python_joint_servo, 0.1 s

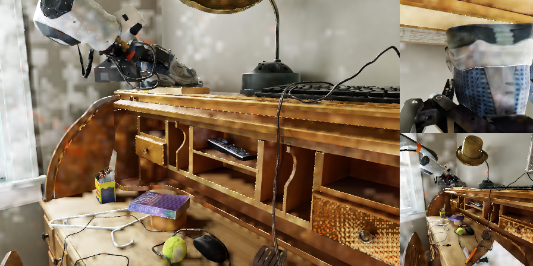R joints 4 17 -6 -93 100 167 -102, 824 -43 499, 93 17 -31, -18 98 -1, 84. Camera 236 -655 453, 78 59 -18, 61 -80 1
arm.servo_j([0.074, 0.300, -0.106, -1.618, 1.740, 2.916, -1.785])
arm.gripper.move(0.084)

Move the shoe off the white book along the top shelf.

arm.servo_j([0.069, 0.316, -0.101, -1.597, 1.758, 2.923, -1.791])
